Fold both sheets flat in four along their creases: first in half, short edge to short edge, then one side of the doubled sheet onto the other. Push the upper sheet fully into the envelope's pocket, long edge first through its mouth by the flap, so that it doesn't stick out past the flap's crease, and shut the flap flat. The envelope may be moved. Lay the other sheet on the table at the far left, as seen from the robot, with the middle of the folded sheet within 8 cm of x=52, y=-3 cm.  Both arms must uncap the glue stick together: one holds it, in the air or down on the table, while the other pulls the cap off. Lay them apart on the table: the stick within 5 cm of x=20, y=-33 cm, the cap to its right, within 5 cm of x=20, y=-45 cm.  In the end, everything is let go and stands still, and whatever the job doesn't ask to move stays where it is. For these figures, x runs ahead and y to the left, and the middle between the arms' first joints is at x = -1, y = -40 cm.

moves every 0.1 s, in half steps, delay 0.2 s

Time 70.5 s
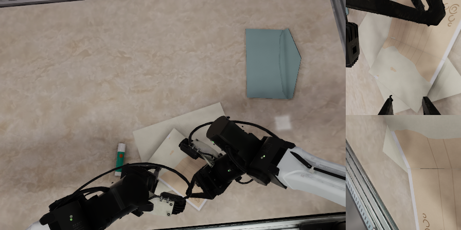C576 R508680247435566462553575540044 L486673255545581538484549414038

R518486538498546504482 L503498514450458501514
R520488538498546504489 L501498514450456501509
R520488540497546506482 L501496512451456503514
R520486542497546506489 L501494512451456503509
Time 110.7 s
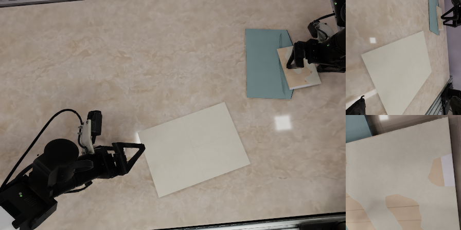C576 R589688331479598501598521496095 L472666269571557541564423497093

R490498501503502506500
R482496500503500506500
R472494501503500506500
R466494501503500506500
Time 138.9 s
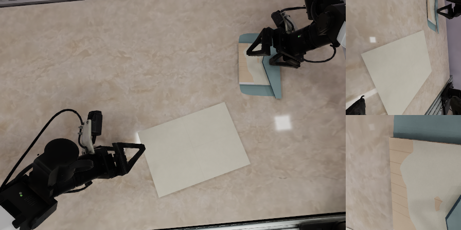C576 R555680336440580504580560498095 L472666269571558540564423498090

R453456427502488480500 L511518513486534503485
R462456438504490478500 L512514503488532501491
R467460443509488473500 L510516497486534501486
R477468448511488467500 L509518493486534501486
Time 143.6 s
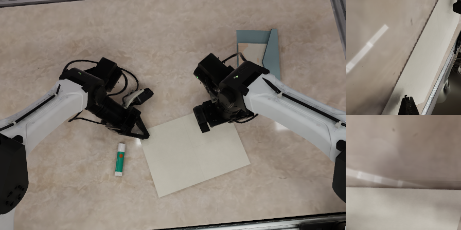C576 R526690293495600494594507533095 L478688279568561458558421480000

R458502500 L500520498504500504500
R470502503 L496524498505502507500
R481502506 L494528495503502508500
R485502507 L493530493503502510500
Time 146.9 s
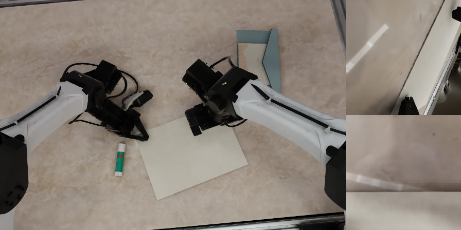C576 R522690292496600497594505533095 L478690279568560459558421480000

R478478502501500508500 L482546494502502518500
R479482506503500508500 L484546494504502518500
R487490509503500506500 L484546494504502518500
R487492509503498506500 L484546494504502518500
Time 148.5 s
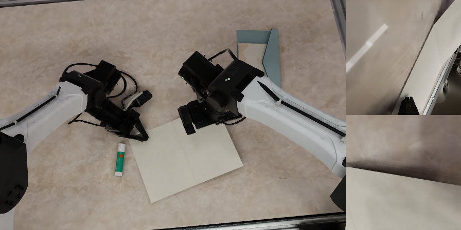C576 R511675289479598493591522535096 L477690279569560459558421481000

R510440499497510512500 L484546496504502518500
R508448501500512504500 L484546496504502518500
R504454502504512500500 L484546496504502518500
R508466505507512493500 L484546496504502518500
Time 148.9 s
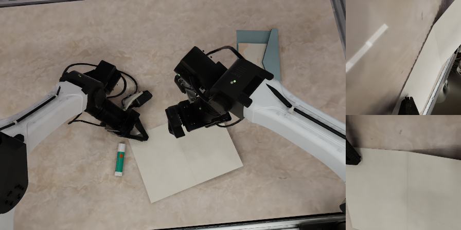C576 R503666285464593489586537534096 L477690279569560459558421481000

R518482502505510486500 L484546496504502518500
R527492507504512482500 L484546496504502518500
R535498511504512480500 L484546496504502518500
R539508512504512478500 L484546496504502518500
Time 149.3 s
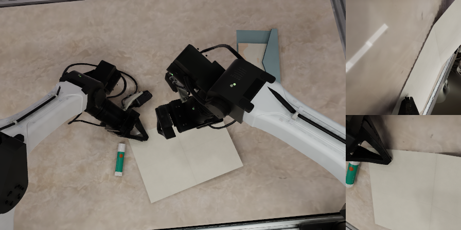C576 R497659283458590490584542535096 L477690279569560459558421481000

R539514510502512476500 L484546496504502518500
R543522512502512476500 L484546496504502518500
R545524516502512476500 L484546496504502518500
R550532521503512474500 L484546496504502518500
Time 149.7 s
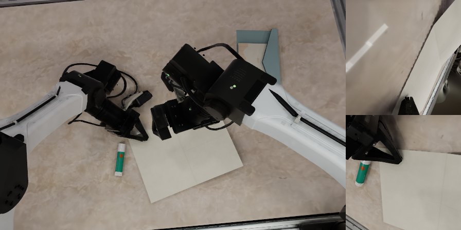C576 R495655282457590491583544534096 L477690279569560459558421481000

R552532521503510474500 L484546496504502518500
R550532521503510474500 L484546496504502518500
R550532521505510474500 L482546496504502518500
R546532521504510476500 L484546496504502518500
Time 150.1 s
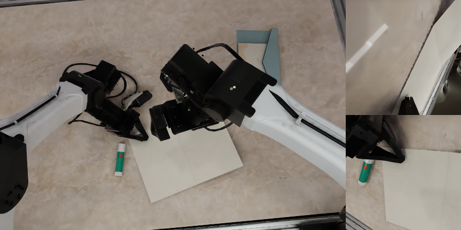C576 R495655281457590491584543534096 L477690279569560459558421481000

R538528520504508480500 L484546496504502518500
R530524519504506484500 L484546496504502518500
R521520514503504488500 L484546496504502518500
R511516507503502492500 L484546496504502518500
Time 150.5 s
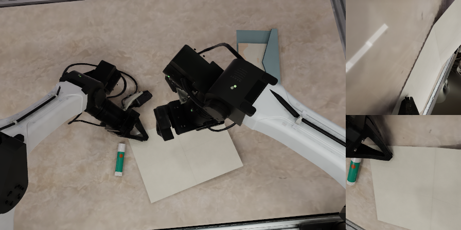C576 R499657283464593493587537532096 L477690279569560459558421481000

R502510500 L484546496504502518500
R498504498 L482546496504502518500
R496504496 L484546496504502518500
R496502496 L484546496504502518500
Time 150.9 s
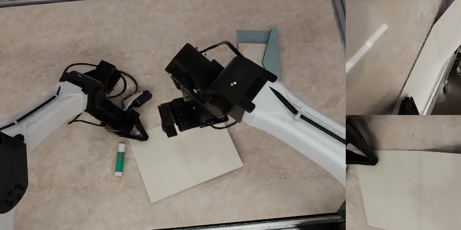C576 R501659284467594495589533531096 L477690279569560459558421481000

R496502496 L484546496504502518500
L484546496504502518500
L484546496504502518500
R496498502 L484546496504502518500
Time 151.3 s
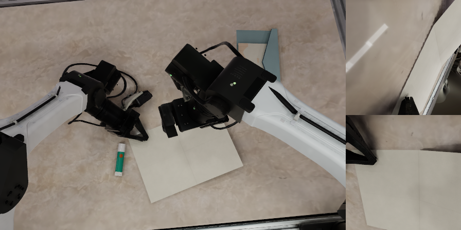C576 R502660284468594494589532531096 L477690279569560459558421481000

R496496502 L484546496504502518500
R496496502 L484546496504502518500
R505482507502496504500 L484546496504502518500
R515466510502494504500 L484546496504502518500
R531474515500492504500 L484546496504502518500
R546484519500492504500 L484546496504502518500
R554496521498494504500 L484544496504502518500
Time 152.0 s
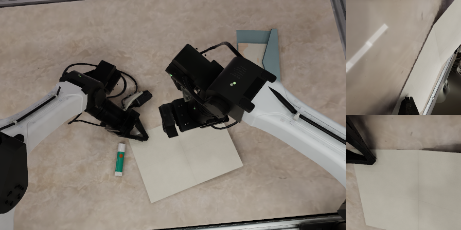C576 R503660284468595494589532532096 L477690279569560459558421481000

R559508516498494502500 L484546496504502518500
R547508513499492506500 L484546496504502518500
R537504514503490510500 L484546496504502518500
R531508515506490505500 L484546496504502518500
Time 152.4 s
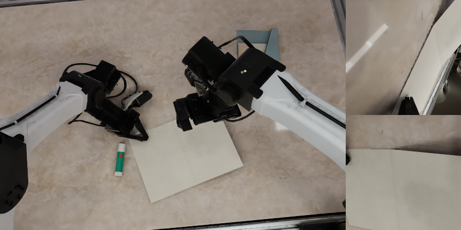C576 R512666288472595489591530530096 L477690279569560459558421481000

R527514517510492499500 L484546496504502518500
R521522516513492491500 L484546496504502518500
R523536516514492485500 L482546496504502518500
R525544516512494485500 L484546496504502518500
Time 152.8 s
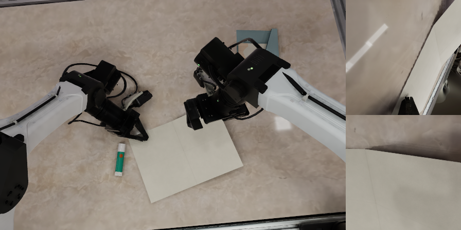C576 R517672289474596488591528531096 L477690279569560459558421481000

R525556516507494489500 L484546496504502518500
R521568512501494490500 L484546496504502518500
R519572512499496494500 L484546496504502518500
R501550508 L484546496504502518500
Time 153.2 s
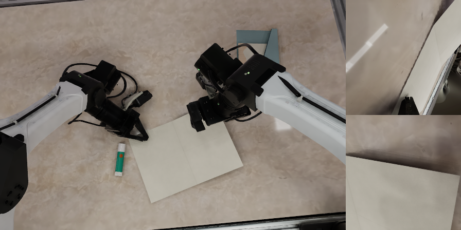C576 R519679290479597491591523534096 L477690279569560459558421481000

R488528503 L484546496504502518500
R470500497506496501500 L484546496504502518500
R462486494 L484546496504502518500
R455472488 L482546496504502518500
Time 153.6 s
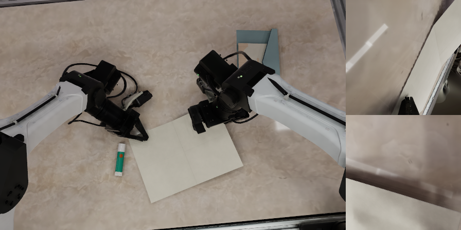C576 R520686291481598490592521534096 L477690279569560459558421481000

R453462491 L484546496504502518500
R459448490503502506500 L484546496504502518500
R463438486499504512500 L484546496504502518500
R462430480496504520500 L484546496504502518500
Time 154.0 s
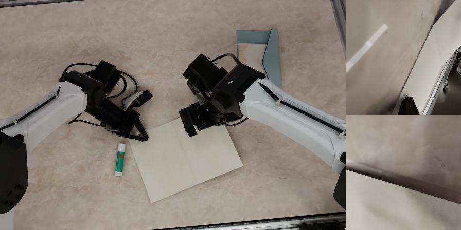C576 R514682290480598493591521536096 L477690279569560459558421481000

R456414478493502529500 L484544496504502518500
R444404476497502528500 L484546496504502518500
R430394473504502524500 L482546496504502518500
R440404478506502519500 L484546496504502518500
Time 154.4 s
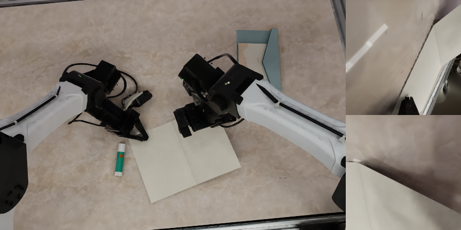C576 R509678287474596490590528533096 L477690279569560459558421481000

R442414474507502515500 L484546496504502518500
R456430476505504511500 L484546496504502518500
R460432480505504509500 L482546496504502518500
R469440487505504507500 L484546496504502518500
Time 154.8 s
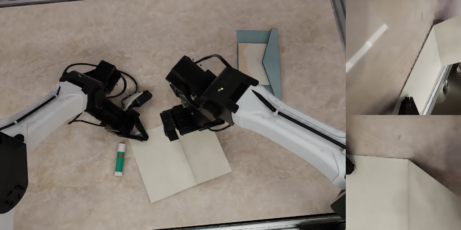C576 R500671284468594492588533534096 L477690279569560459558421481000

R473450487506502505500 L484546496504502518500
R479462490 L484546496504502518500
R481470490 L482546496504502518500
R481472490504502500500 L482546496504502518500
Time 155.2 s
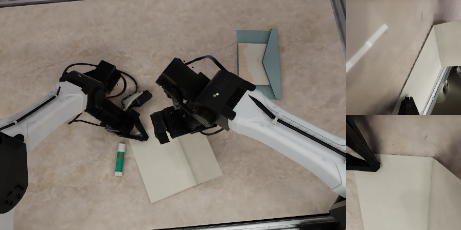C576 R496667282466594494587535534096 L477690279569560459558421481000

R481480490 L484546496504502518500
R483486490502502498500 L484546496504504518500
R483488492 L484546496504502518500
R486488495 L482546496504502518500
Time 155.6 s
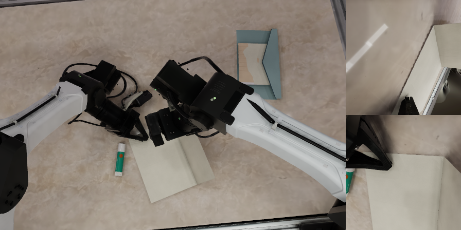C576 R493664281464593495587535534096 L477690279569560459558421481000

R490486497 L484546496504502518500
R494488497 L484546496504502518500
R498488498 L484546496504502518500
R498488498 L482546496504502518500
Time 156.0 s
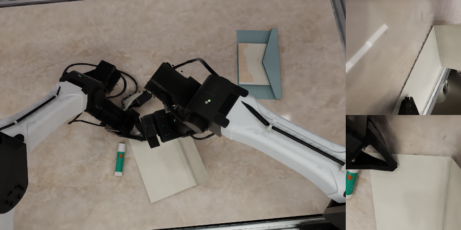C576 R491664280465593495587535534096 L477690279569560459558421481000

R498490498 L484546496504502518500
R498490498 L484546496504502518500
R498494500 L484546496504502518500
L482546496504502518500
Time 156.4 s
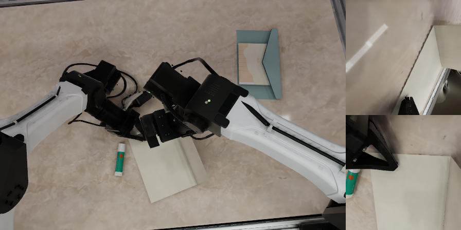C576 R491663280465593496588535534096 L477690279569560459558421481000

L484546496504502518500
L484546496504502518500
L484546496504502518500
L482546496504502518500
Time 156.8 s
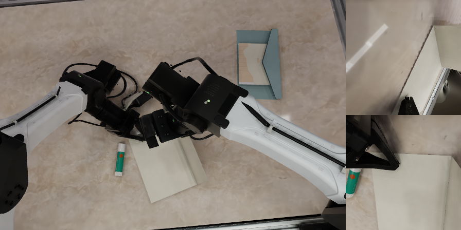C576 R491663280465594496588534534096 L477690279569560459558421481000

R481500488506502505500 L482546496504502518500
R462502474509504507500 L484546496504502518500
R445508464513506509500 L488534497503502514500
R440514460515506512500 L494524499503502508500
R443518468515508512500 L498498500502500504500
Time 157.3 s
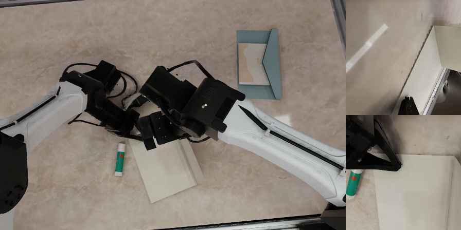C576 R487664277465594498588534534096 L477690279569560459558421481000

R450520479517510514500 L502472500500500500500
R455522488517512514500 L496458504
R459528488517512514500 L491442507
R461526490517510514500 L472434521
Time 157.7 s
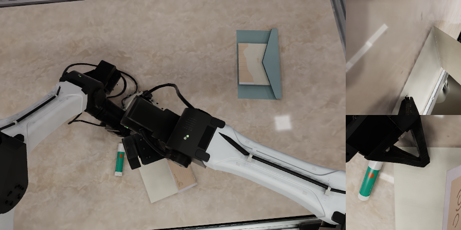C576 R480668270463593504587534535096 L477689278569560458558421482000

R463528492517510516500 L450430537506502499500
R466530495517510516500 L435452546508500499500
R470534497515508514500 L428482541
R472532501511506513500 L450502519
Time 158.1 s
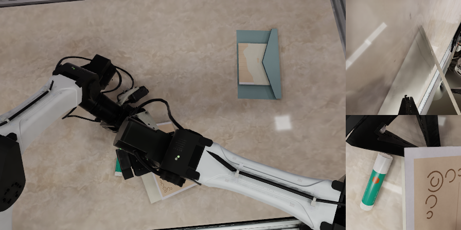C576 R476674266460591510588534534096 L472683283570559460557420482000

R471532505509506511500 L474508501500508504500
R477544506505504509500 L493500493500508504500
R483556504504504504500 L500490496502506502500
R490558501 L502486500504504502500
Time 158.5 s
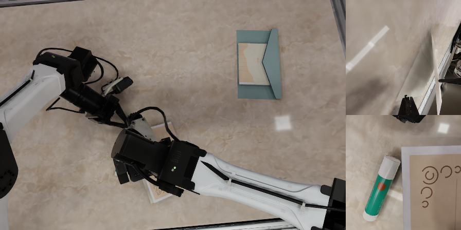C576 R472678266457589514587537534096 L465684286570559460558420483000

R492552503 L502488500504504502500
R494540503 L502488500
R496530504506500505500 L502490498
R498524504504500504500 L502494496
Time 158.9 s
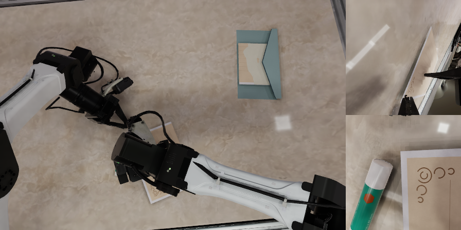C576 R471685265457589514587536533096 L465684286569560459558421482000

R500528502 L502494498
R504530500 L502494500
R506532499 L502494502
R508528499 L500494502
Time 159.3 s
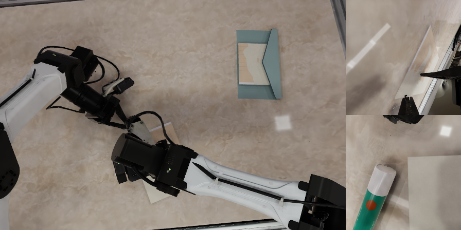C576 R470685266455588516586538533096 L465684286568560459558421481000

R510526499 L500494502
R510510497 L500494502
R510500497 L500494502
R510490497 L500494502
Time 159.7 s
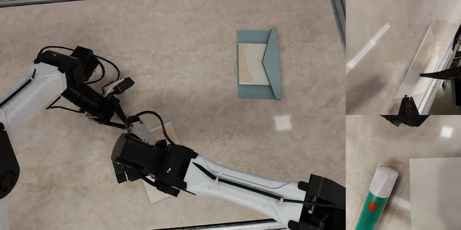C576 R470685266455588516586538533096 L465684286568560459558421481000

R510490497 L500494502
R510482499 L500494502
R508476499 L500494502
R506470499 L500496502
R502464500 L500496502
R498458502
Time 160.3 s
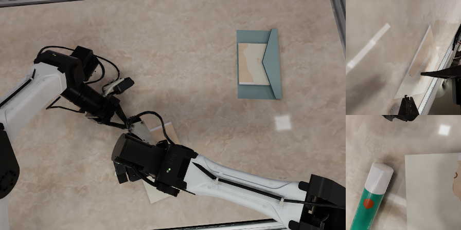C576 R471685266457589515587536533096 L465683286568560459558421481000

R496454502
R496456504503500506500
R496460504503500506500
R496464504503500506500
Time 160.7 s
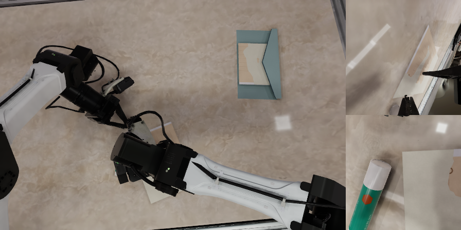C576 R472684266459590514588535533096 L466683286568560459558421480000

R494462503503500506500
R494462503505500509500
R492462503505500509500
R494466503505500509500
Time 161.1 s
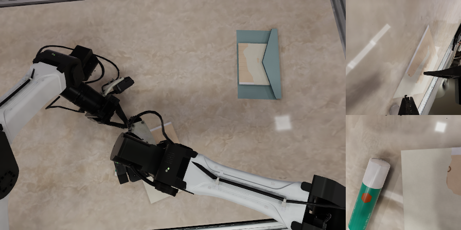C576 R472683266459590514588535533096 L466683286568560459558421480000

R494468503503500508500
R496472504503500506500
R496484502
hold
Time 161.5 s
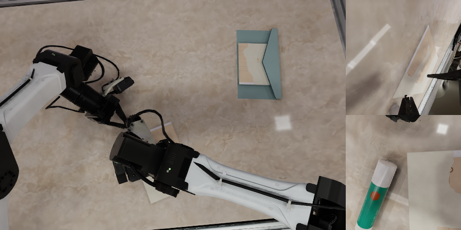C576 R471679266457589515587537533096 L466683286568560459558421480000

R500508500
R500510500
R500510500
R500510500
R502510500
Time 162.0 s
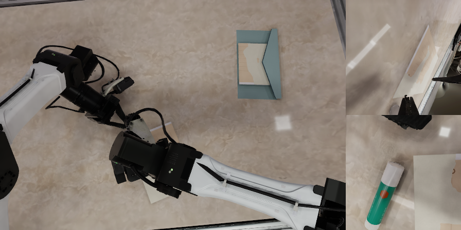C576 R471678266456588516587537533096 L466683286568560459558421480000

R502510500
R502510500
R502510500
R502510498
R502510500
R502510500
R502510498
R502510498
R502510498
R504510498500496496500 L502500498500502500500
R506510497503492494500 L504500496502504498500
R513510491507480489500 L507500495504510496500
R519512486512468483500 L509500491509514493500
R526514480514458477500 L514500485511522489500
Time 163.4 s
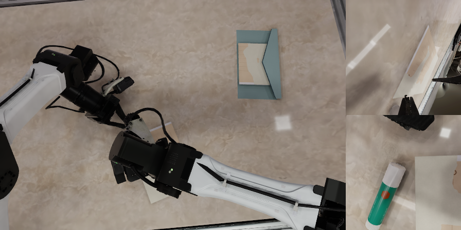C576 R471678266455588516586537536096 L466683286568561459558421480000

R534514477515452471500 L518500480513526489500
R537512475515450469500 L520500478515530487500
R538510478515448469500 L520504476513532487500
R534504479515448471495 L519506474513534487500
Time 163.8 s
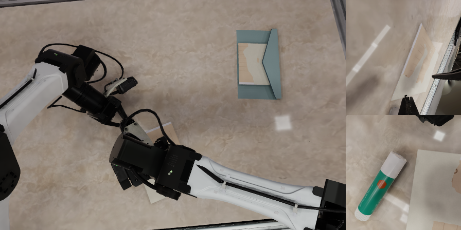C576 R473680264460591514580526554096 L468682285567561458551420468000

R530500481515446473495 L517510473513534487500
R528498481514446475500 L513518469511534489500
R528498481512444475500 L513522467509534489500
R530498479512444475500 L511528471507530491500
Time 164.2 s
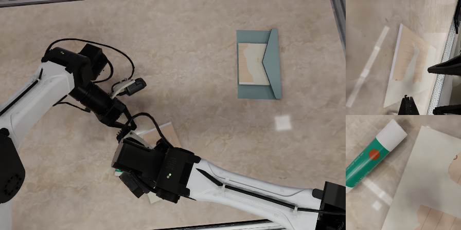C576 R478681261468594512567513573091 L471679283565560454540421453000

R530498479510444475500 L509530475507528493500
R528496479510444475500 L504538478502522496500
R528496479509444475500 L502542482500518498500
R530496481508442477500 L497546486498512500500
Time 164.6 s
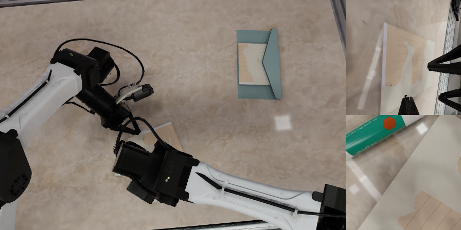C576 R481682258475596510547503588091 L473680280563560451529423443000

R532498479507442475500 L497548488496508502500
R534498479505442474500 L497544490496506504500
R534498479505444474500 L497542490496504504500
R532498477502442476500 L495540489495504506500
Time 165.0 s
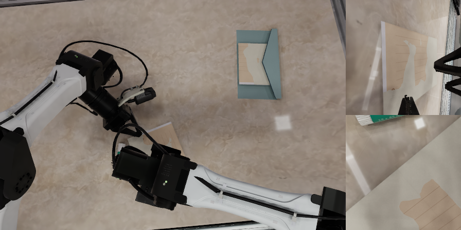C576 R485682255483598508520496598091 L473683280563559449526423441000

R534498477502442476500 L495538487495504506500
R534498477500442476500 L495536485493504505500
R534498477500442476500 L493536485491504505500
R532498479498444476500 L494536483491504505500
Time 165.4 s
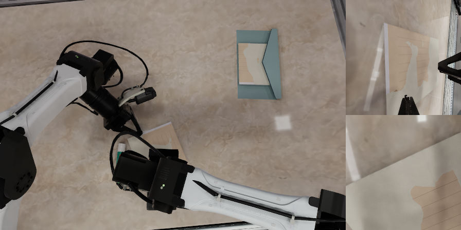C576 R488683253489599506496493600091 L474683280563560450525424440000

R532500479498446478500 L494536483491504505500
R528508483498456482500 L493532485491504505500
R526516484498466484500 L495522487496504504500
R521524488497480488500 L497508492
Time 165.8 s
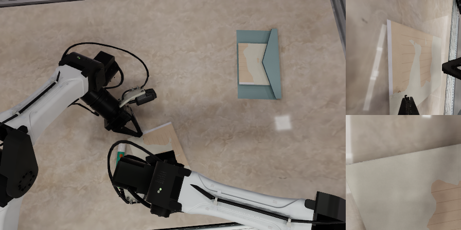C576 R490684250495600505472493596091 L473687279562559448526423442000

R521530490495488487500 L498498496
R523532490495494487500 L500494500
R517530492497496492500 L500492500
R515526493497498494500 L500492500
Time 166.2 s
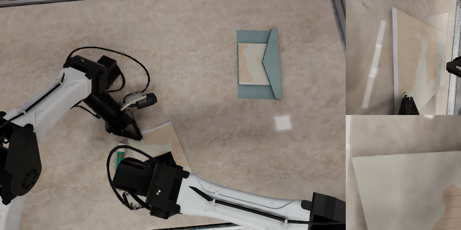C576 R492686250498600505464494593091 L473689278560559447526422442000

R513524493497498494500 L500492500
R509520493496498496500 L500492500
R511520493496498496500 L500492500
R513518493497498494500 L500492500
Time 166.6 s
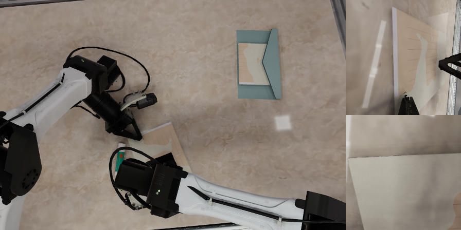C576 R492689250498600505463494593091 L473689278560559447526422442000

R513514493497498494500 L500494500
R511510493497498494500 L500494500
R511508493497500494500 L500494502
R511508493497500494500 L502494502
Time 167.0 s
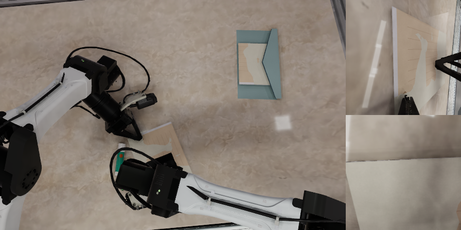C576 R492690249498600505463495593091 L473689278560559446526422443000

R511508493497500494500 L502494502
R511508493497500494500 L502494502
R511508493497500494500 L502494502
R511508493497500494500 L502494502
R511508493497500494500 L502494502
R511508493497500494500 L502494502
R511508493497500494500 L502496502
R511508493497500494500 L502496502
R511508493497500494500
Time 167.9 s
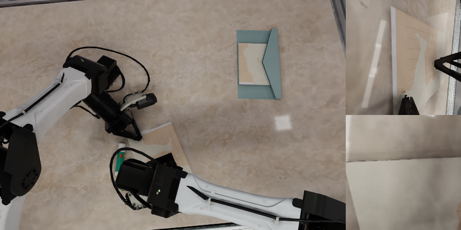C576 R492690249498600505463495593091 L473688278560559447526422442000

R511508495497500494500
R509508495
R507508495
R504508498498500498500 L502500500
R502508502500502498500 L506500499
R495506514504502500500 L508500497
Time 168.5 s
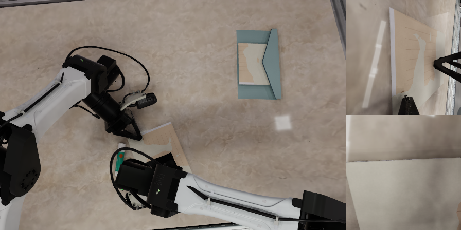C576 R492690249498600505463495593091 L473688278560559447525422442000

R489506527 L509500495
R487506533 L508500497
R486506539 L508500497
R484504543506502505500 L506512499
R483504549505504507500 L504524500
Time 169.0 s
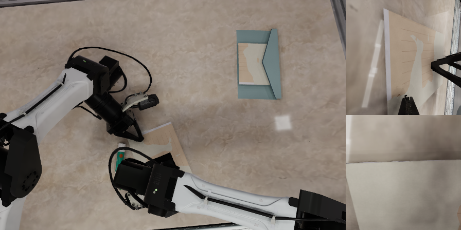C576 R492690250501600504462496592091 L474687277559560446525422442000

R486504545507504507500 L500532502502498502500
R486504541508504505500 L496536504502500504500
R489504535508502505500 L494538503
R491504531508502505500 L494536501
